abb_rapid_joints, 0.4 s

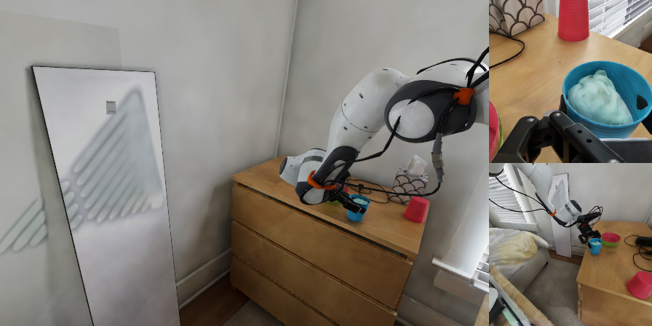R joints 12 53 -24 -93 -37 104 -41, 507 -278 59, -53 -73 -43, -81 58 0, 69. Camera 164 589 516, 71 -60 -36, -62 -78 7
MoveAbsJ [11.7,53.5,-23.7,-92.6,-36.8,104.3,-41.1], vmax, fine, tool0;
g_MoveTo 69.4;

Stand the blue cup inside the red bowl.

MoveAbsJ [14.0,43.7,-31.8,-110.4,-54.0,125.4,-21.3], vmax, fine, tool0;
g_MoveTo 29.5;
